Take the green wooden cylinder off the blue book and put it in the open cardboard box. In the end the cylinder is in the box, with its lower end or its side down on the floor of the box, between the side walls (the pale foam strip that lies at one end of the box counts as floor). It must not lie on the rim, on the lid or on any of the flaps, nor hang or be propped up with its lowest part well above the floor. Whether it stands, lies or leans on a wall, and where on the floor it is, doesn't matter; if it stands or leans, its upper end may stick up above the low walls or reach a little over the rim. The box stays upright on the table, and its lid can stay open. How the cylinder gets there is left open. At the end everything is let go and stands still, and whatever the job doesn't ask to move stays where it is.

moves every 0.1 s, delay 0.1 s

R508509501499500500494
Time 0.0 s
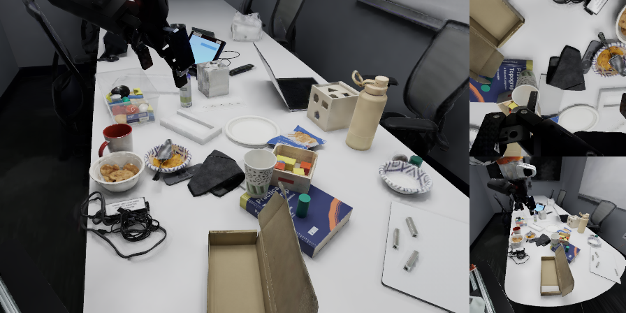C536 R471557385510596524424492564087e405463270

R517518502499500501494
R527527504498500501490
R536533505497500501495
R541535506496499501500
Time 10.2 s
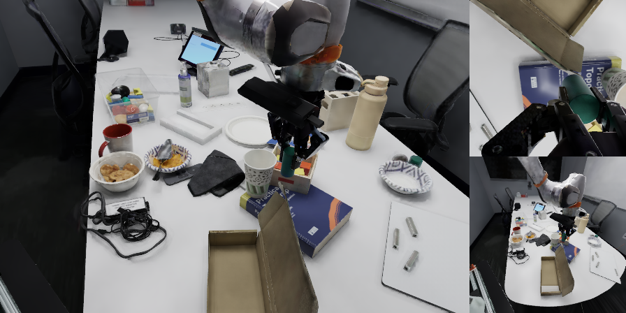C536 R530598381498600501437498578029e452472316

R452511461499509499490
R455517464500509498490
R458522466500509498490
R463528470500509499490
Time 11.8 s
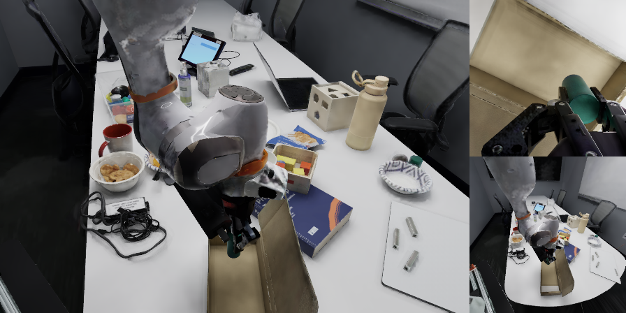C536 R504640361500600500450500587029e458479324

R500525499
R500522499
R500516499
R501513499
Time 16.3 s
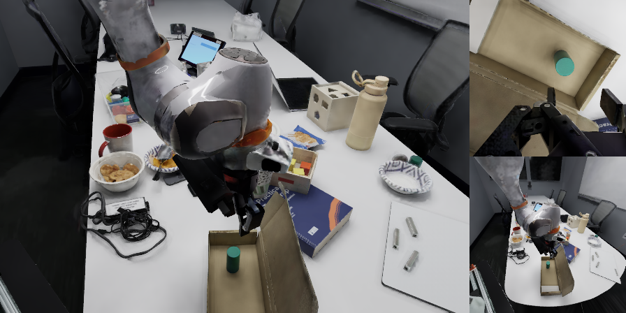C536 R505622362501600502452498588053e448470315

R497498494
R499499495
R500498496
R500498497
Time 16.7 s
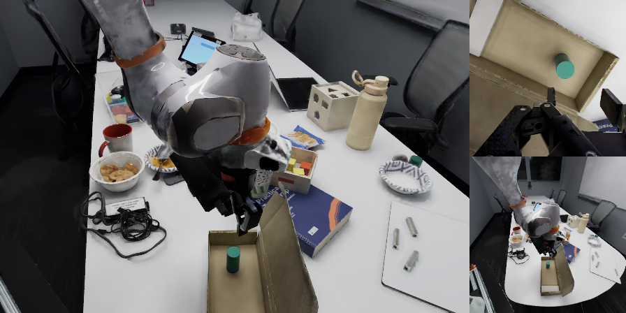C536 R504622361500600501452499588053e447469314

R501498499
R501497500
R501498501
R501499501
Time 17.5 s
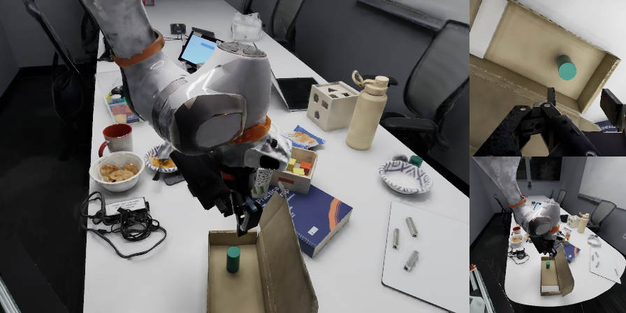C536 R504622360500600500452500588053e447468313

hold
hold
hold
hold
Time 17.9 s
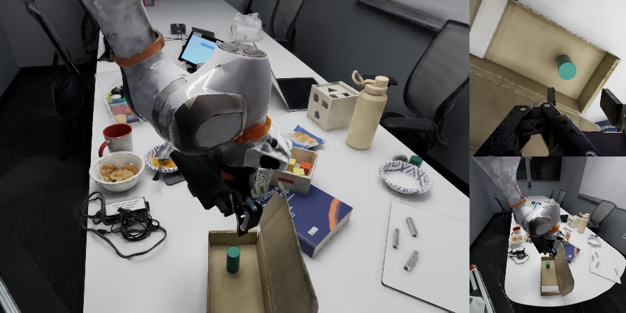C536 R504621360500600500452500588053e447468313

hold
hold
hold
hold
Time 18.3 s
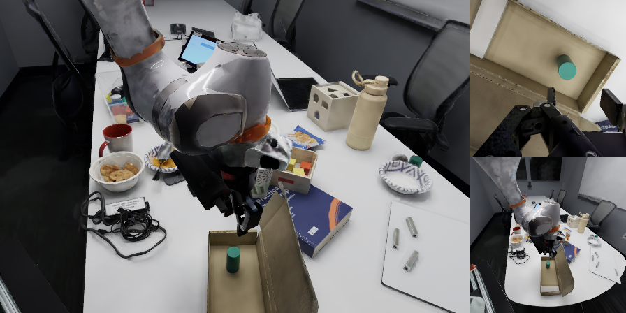C536 R504621360500600500452500588053e447468313

done
